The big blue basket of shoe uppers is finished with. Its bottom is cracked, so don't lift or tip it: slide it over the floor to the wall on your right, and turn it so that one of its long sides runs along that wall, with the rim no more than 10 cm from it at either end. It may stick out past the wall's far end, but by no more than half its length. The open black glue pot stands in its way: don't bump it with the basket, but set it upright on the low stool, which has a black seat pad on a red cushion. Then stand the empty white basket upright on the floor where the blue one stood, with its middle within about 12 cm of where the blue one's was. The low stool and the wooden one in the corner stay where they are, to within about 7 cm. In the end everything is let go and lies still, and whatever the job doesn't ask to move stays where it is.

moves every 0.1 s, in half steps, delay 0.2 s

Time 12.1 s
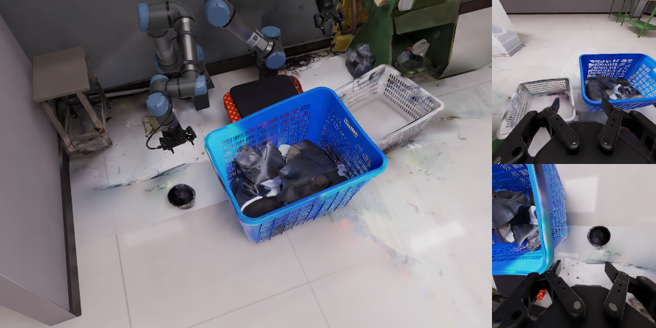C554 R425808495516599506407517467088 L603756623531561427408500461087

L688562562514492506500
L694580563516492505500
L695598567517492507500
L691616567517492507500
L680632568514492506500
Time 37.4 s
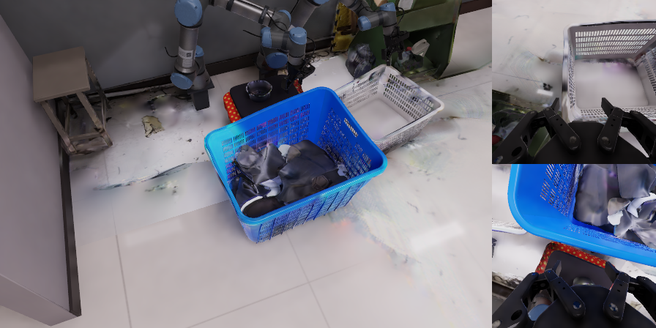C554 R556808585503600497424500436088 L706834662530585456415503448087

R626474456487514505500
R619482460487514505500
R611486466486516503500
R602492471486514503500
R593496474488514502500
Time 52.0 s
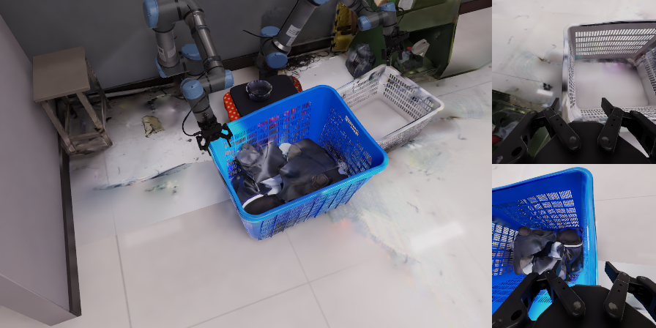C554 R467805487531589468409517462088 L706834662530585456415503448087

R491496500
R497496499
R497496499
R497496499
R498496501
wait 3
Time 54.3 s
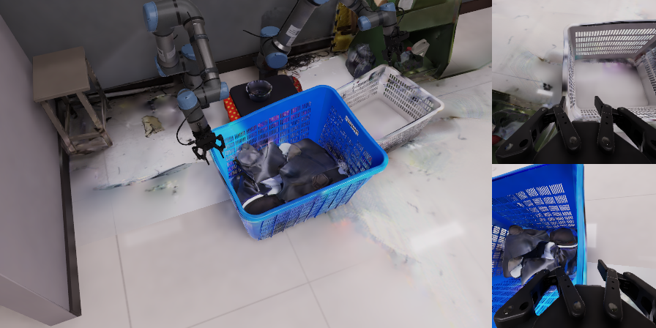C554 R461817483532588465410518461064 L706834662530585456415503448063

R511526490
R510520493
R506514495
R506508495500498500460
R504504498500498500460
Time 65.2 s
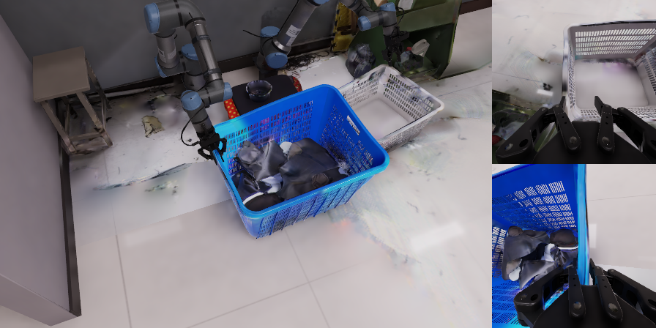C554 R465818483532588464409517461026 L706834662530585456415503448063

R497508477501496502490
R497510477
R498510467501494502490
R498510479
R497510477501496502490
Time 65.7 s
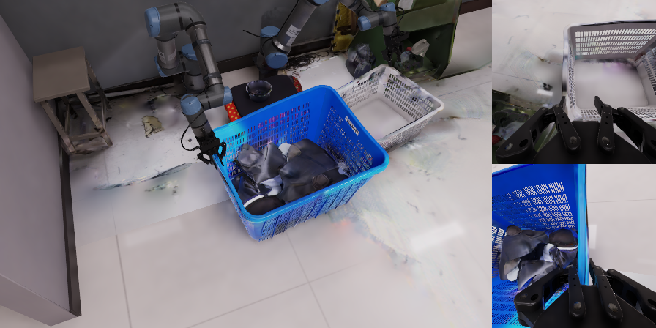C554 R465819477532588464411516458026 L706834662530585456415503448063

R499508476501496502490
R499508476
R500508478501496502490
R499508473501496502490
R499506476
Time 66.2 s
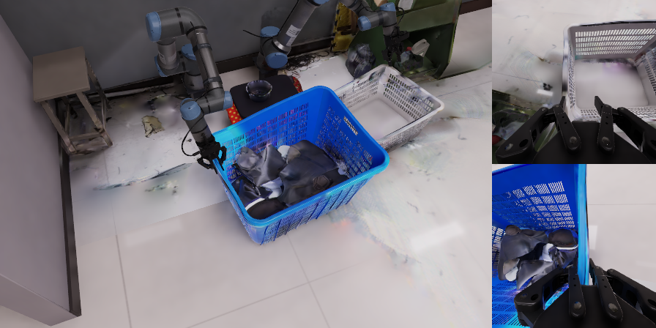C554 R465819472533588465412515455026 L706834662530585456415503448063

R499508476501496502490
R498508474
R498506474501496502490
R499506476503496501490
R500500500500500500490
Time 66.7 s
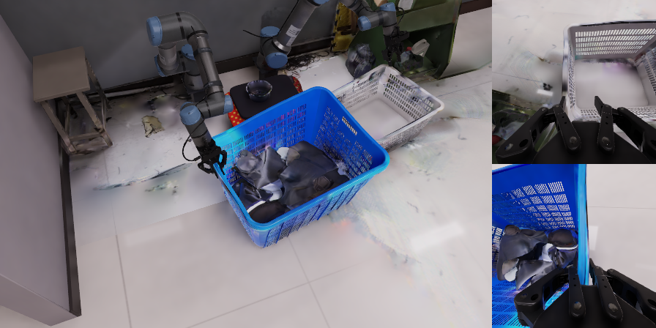C554 R466819467533588466413514452026 L706834662530585456415503448063

R500500500
R493506526
R498504522
R498504522
R502506512
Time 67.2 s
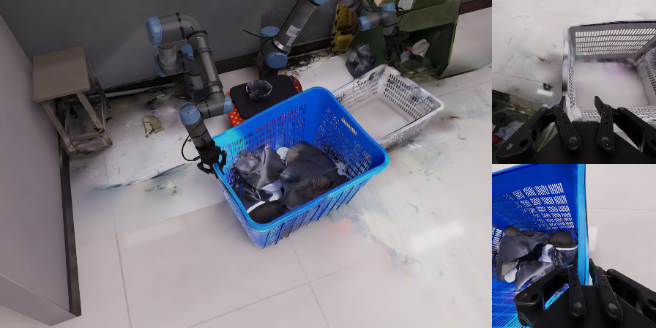C554 R466819466533587465413514452026 L706834662530585456415503448063

R504506503
R504506503
R504504503
R505504502
R507502501
R508500498503498501490
R507502496
R507504492
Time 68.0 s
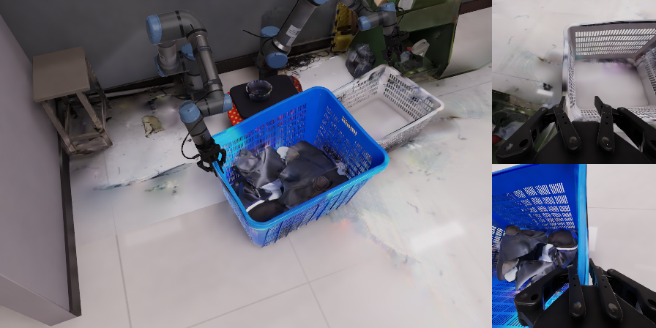C554 R465818468533587465413514452026 L706834662530585456415503448063

R506506490503498501490
R507506487
R508506489504496500490
R506506490
R505508488
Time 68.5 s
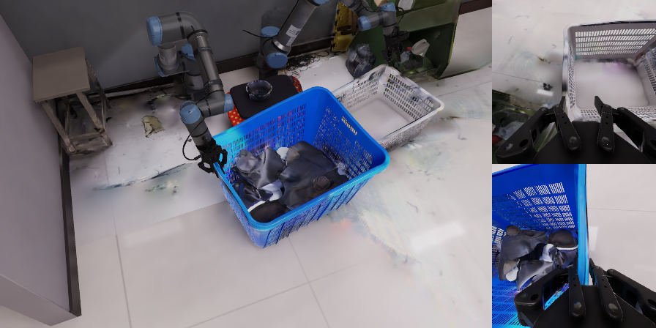C554 R467817465533588466414514451026 L706834662530585456415503448063

R505508488503498501490
R504510486
R503510489504496503490
R502512487
R502512487
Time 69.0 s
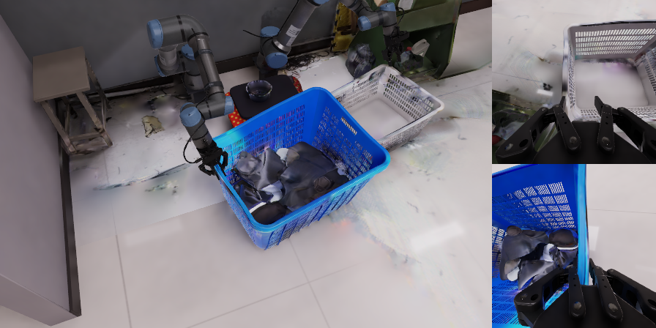C554 R468816462534588467415514450026 L706834662530585456415503448063

R504512486503498501490
R504510486
R505510488502496499490
R505510488
R505510488502496499490
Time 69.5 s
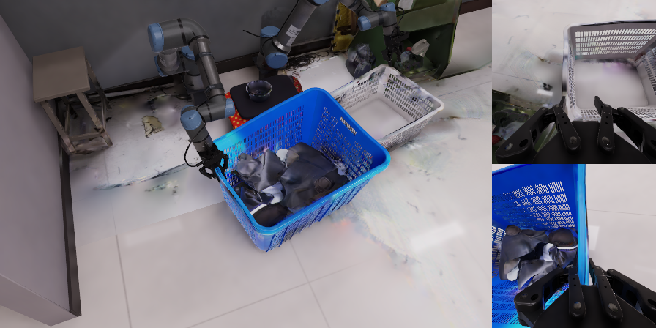C554 R469816459534589468415514448026 L706834662530585456415503448063

R506508486
R503510492
R503510494503498501490
R502512495
R503512492
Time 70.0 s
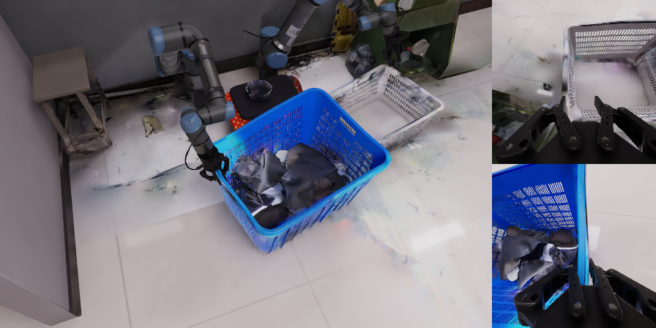C554 R469816456535588469417514447026 L706834662530585456415503448063

R502512495503498501490
R503510494
R503510494503496501490
R502510495
R503510496
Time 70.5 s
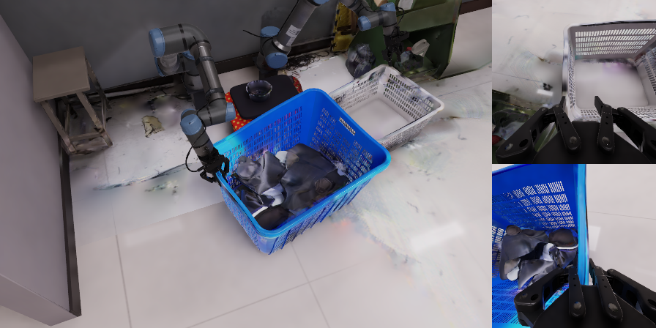C554 R470816454535589470417514446026 L706834662530585456415503448063

R503510496
R502510495
R503510496
R503510496
R501510497502498499490
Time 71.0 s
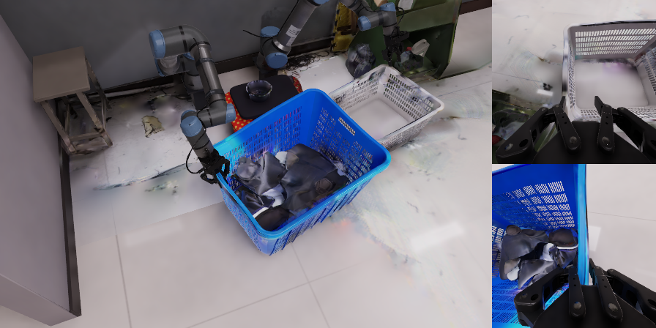C554 R470816453535589470418514445026 L706834662530585456415503448063

R501510497
R503510496
R503510496
R503510496
R502510499
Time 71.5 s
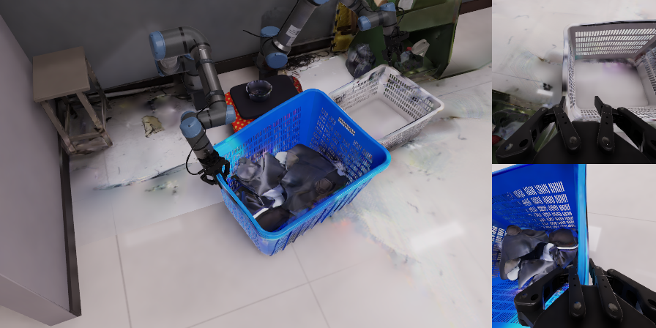C554 R471816452536588470418514444026 L706834662530585456415503448063

R503510496501498502490
R503510496
R503510496
R502510499
R501510502
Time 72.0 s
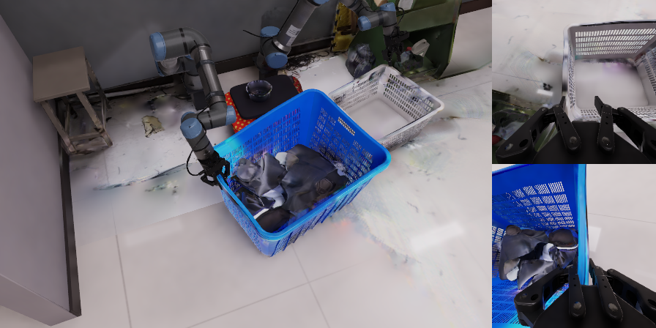C554 R471816451536588470419514443026 L706834662530585456415503448063

R501510502
R501510502
R501508502
R503508501
R503506501
R503506501
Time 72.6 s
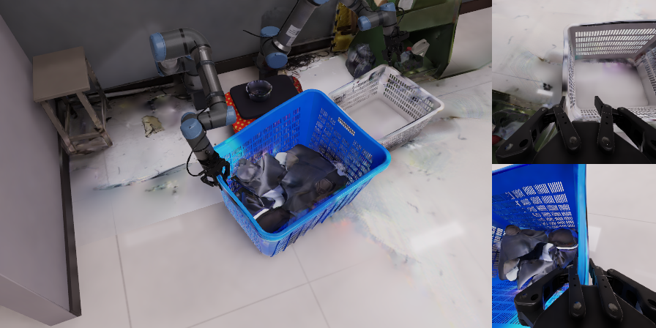C554 R471816450536589470419514444026 L706834662530585456415503448063

R502506504
R502506504
R502506504
R502506504
R502506504
R502506504
R502506504
R504506503
R503506501
R504506498
R504506495502498499490
R505506493
R507506492502496499490
R508504489
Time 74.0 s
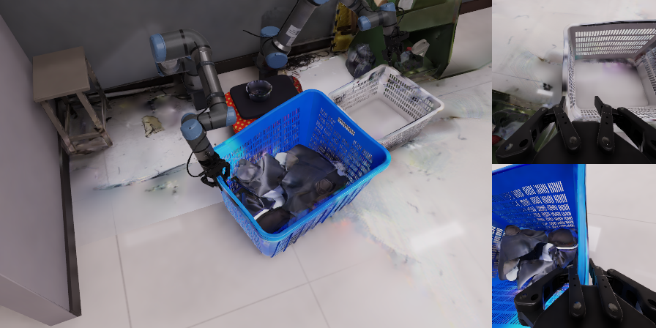C554 R471817449536589470419514443026 L706834662530585456415503448063

R507504487
R507504487502496499490
R506506486
R506504486
R506504486500498500490
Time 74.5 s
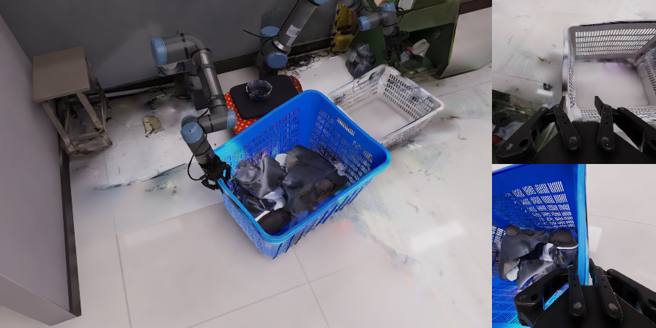C554 R472817447537589472420514441026 L706834662530585456415503448063

R505504488
R506504486500496500490
R506504486
R506504486502496499490
R504504486
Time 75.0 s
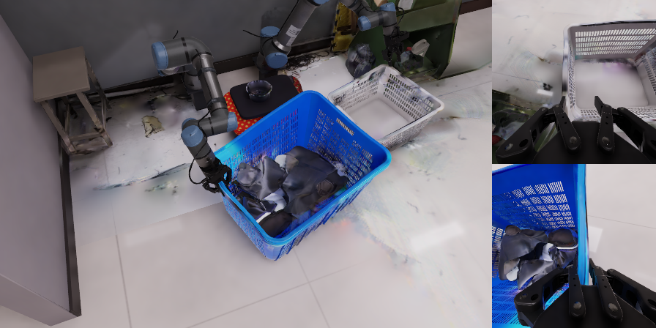C554 R473817443537589472421514440026 L706834662530585456415503448063

R506502486502496499490
R504502486
R504502486500496500490
R504504486
R506502486
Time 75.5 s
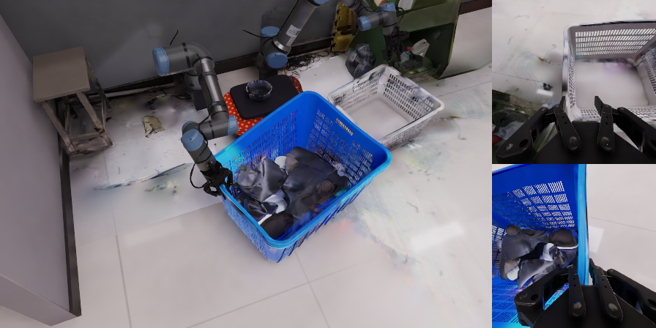C554 R475817440538589474423515438026 L706834662530585456415503448063

R506502486500498500490
R506502486500496500490
R506502486
R506504486502496499490
R504504486
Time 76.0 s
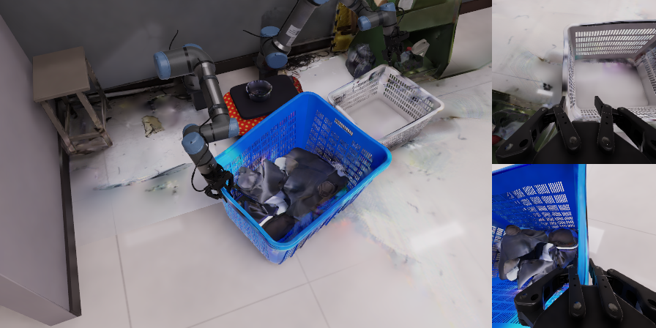C554 R476817436539588474424514436026 L706834662530585456415503448063

R503504485502496499490
R504502486
R506502486
R504502486500498500490
R505502484
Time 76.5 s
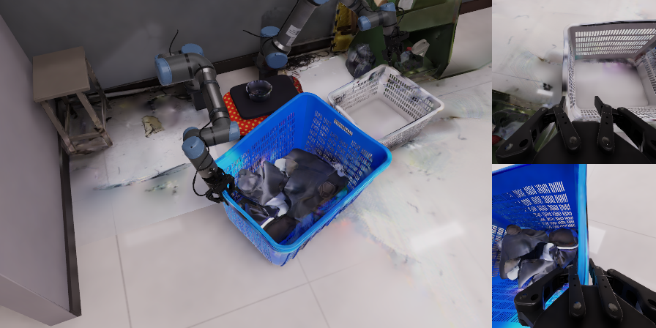C554 R477817433540589476426515434026 L706834662530585456415503448063

R504502486500496500490
R503500489
R502500495
hold
R497502499
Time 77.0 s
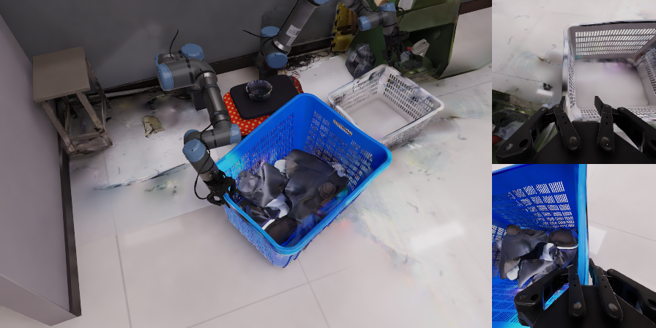C554 R479817430540589476427515433026 L706834662530585456415503448063

R494502501
R491502505
R489500506500502500490
R489494510
R489492508500504500490
R485494510
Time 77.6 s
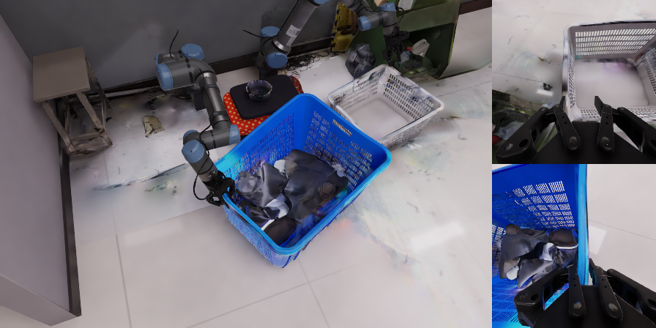C554 R478818431540589476427515433026 L706834662530585456415503448063

R485494510500504500490
R483494511
R485492510498504501490
R482492509
R482492509500504500490
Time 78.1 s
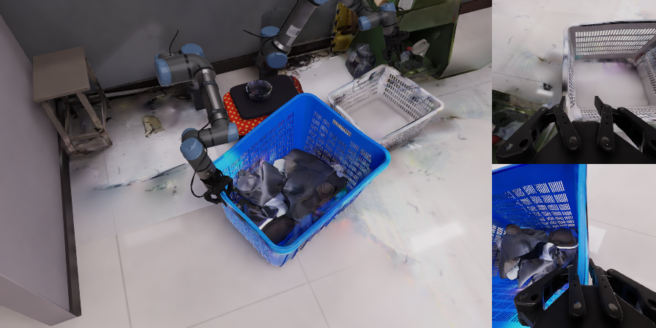C554 R475819433539589476426515435026 L706834662530585456415503448063

R482492509500504500490
R482490509
R482490509498504501490
R482490509498504501490
R482490509497506499490
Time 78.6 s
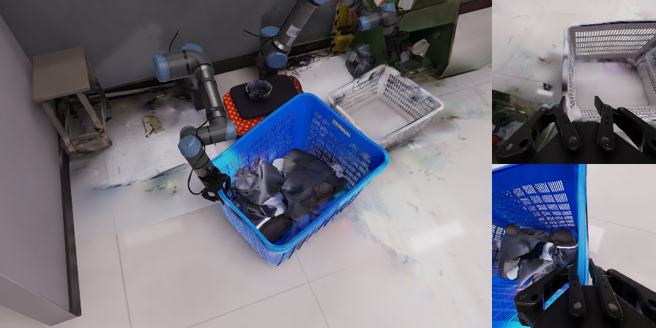C554 R472819436538589475424515437026 L706834662530585456415503448063

R482490509
R482492509500504500490
R482490509
R481490510500504500490
R481490510
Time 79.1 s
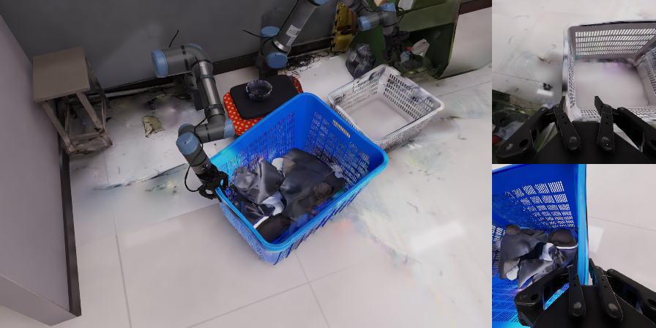C554 R470819438538589474423515438025 L706834662530585456415503448063

R482490509497506499490
R482490509
R482490509
R482490509498504501490
R481490508
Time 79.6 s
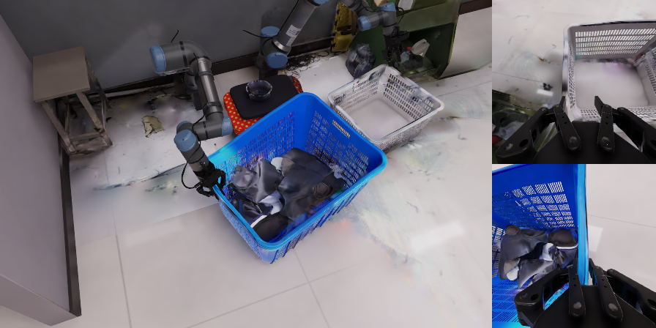C554 R467819441537589473421515441026 L706834662530585456415503448063

R481490508498506501490
R487492505
R487490505
R487490505
R485490506
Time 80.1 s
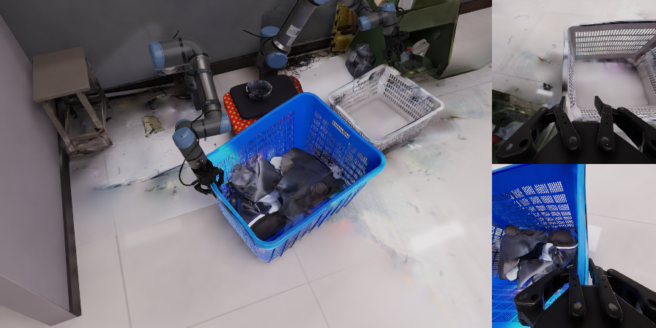C554 R465818443536589472420515442025 L706834662530585456415503448063

R487490505500504500490
R487490505
R487490505
R487492505
R491492500
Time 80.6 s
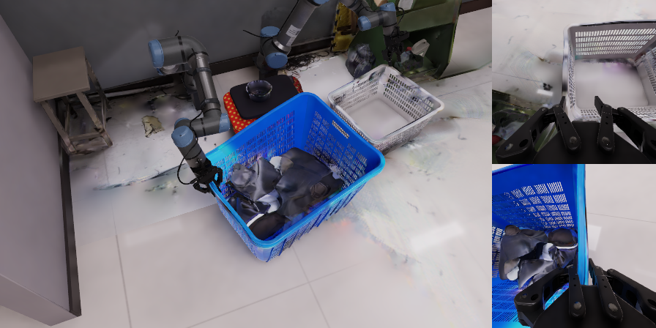C554 R463818444536589472419515444025 L706834662530585456415503448063

R491492500
R492490502
R490490503497502499490
R490490503
R490492503
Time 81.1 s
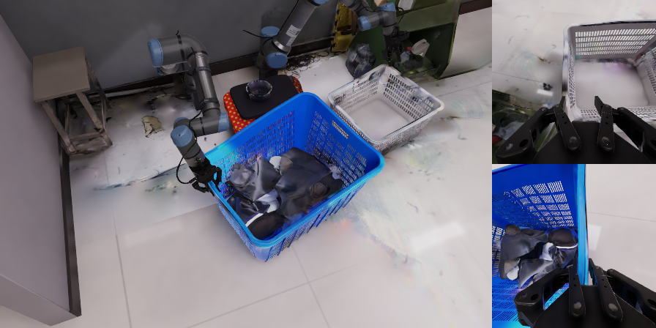C554 R462818445536589472419515444025 L706834662530585456415503448063

R490492503
R490492503498502501490
R490490503
R490490503
R492490502498504501490
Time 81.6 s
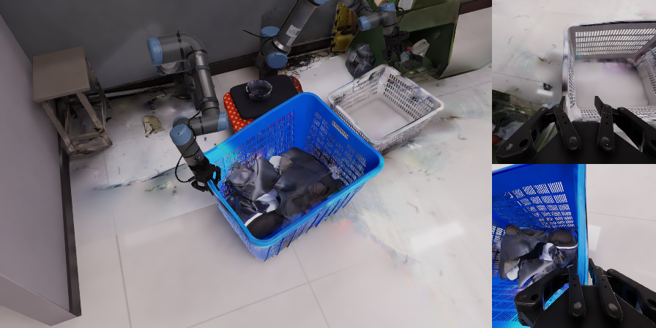C554 R461818446536589471418515444025 L706834662530585456415503448063

R491492500
R491492500
R500500500500500500490
hold
R509502491
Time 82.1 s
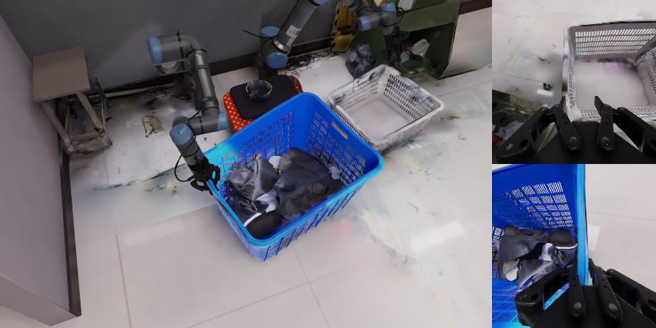C554 R461819446535589471417514445025 L706834662530585456415503448063

R507502492
R506502495
R504504503
R504504503
R503506501
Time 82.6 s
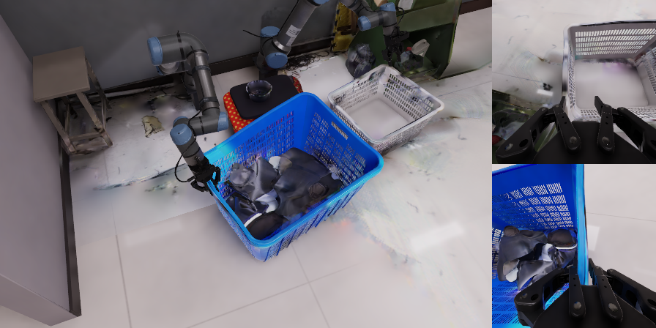C554 R461818445535589470417514446025 L706834662530585456415503448063

R503508501500498500490
R501510502
R501510502
R501512502499498498490
R501512502
R501510502499498498521
R501510502503498501520
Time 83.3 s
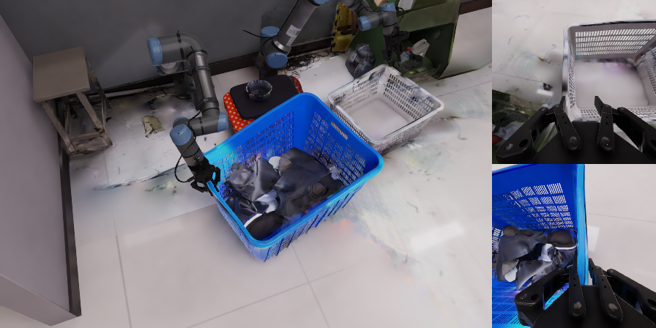C554 R461819445535588469418514445025 L706834662530585456415503448063

R501510502503498501520
R499512503503500501512
R497512504
R499510503
R498504501
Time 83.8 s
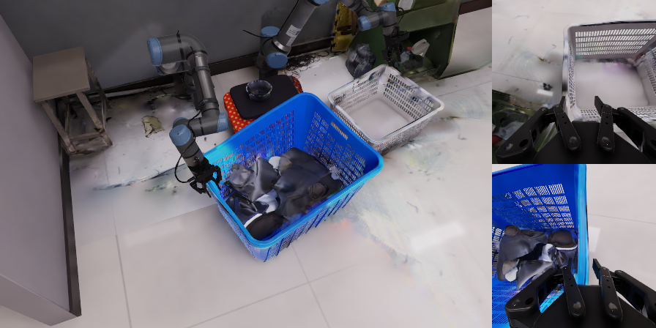C554 R461819445536588470419514444045 L706834662530585456415503448063

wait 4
R500502500
R500504500
R500506500
R501508502
R501508502
R501506502
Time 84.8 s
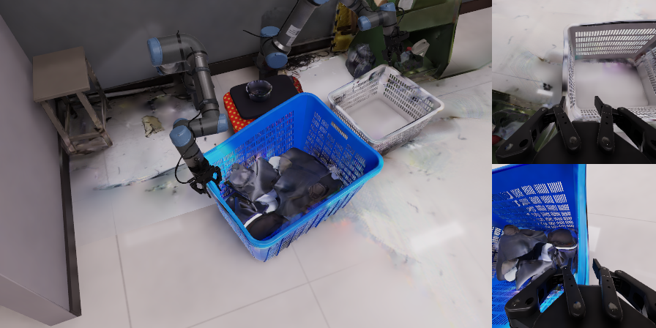C554 R461820445536588470418514444045 L706834662530585456415503448063

R501506502
R503506501
R503506501
R503506501
R501506502
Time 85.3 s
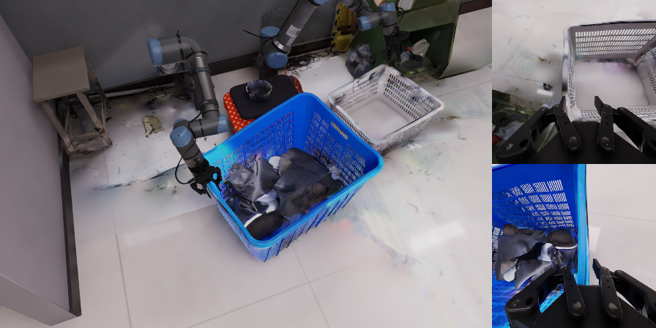C554 R461822445536588470418514444045 L706834662530585456415503448063

R501506502
R501504502
hold
hold
hold
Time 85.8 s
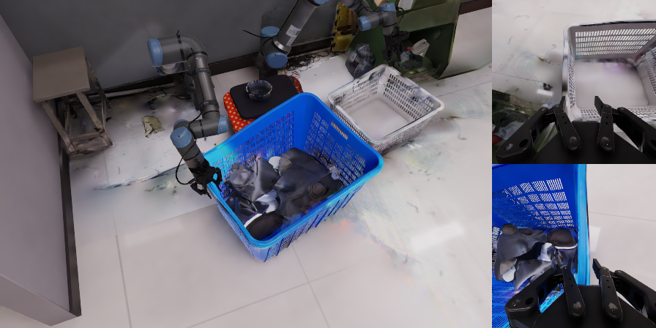C554 R461823445536588470418514444045 L706834662530585456415503448063

hold
R500500500
R497500499
R495500498
R492500497
R491500496
R491500496
R491500496
R489498497
R489498497
R489498497
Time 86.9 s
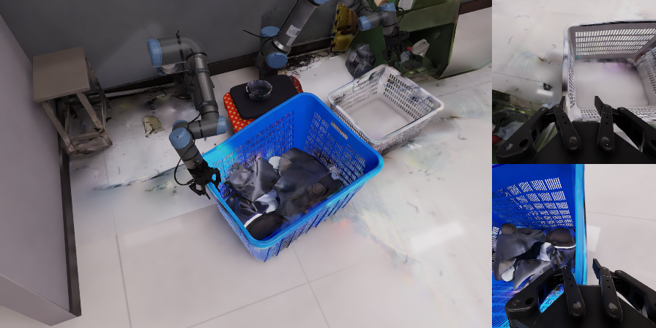C554 R460823445536588470418514444045 L706834662530585456415503448063

R491500496
R490498494
R488498495
R486498494
R483498493
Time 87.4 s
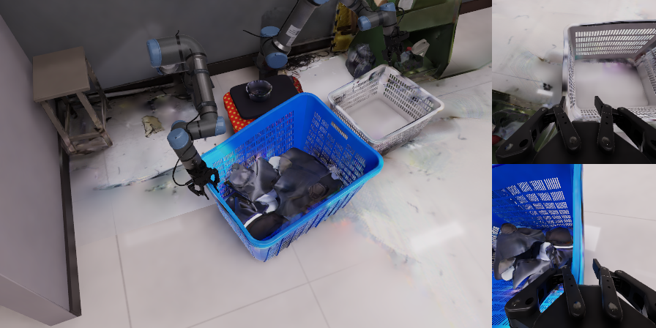C554 R459823444536588471419515444045 L706834662530585456415503448063

R483498493
R483498493
R480498492
R480500492
R480500492
R478500493
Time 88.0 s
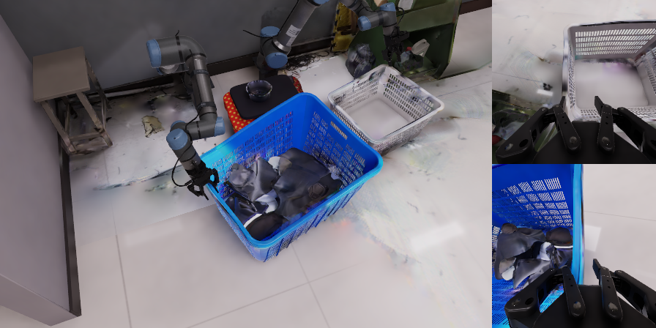C554 R458823444537588471419515443046 L706834662530585456415503448063

R478500493
R478500493
R478500493
R478500493
R478500493
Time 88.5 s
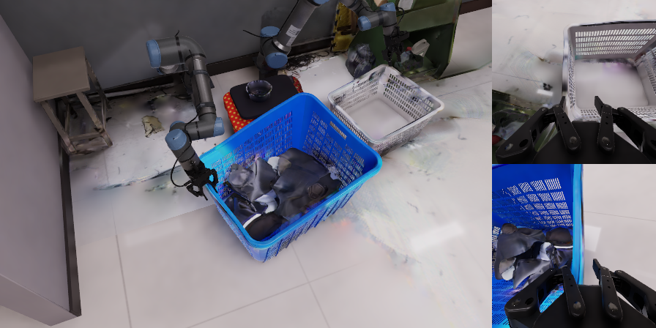C554 R457823444537588471419515443046 L706834662530585456415503448063

R479500495
R478500493
R478500493
R478500493
R500500500500500500500
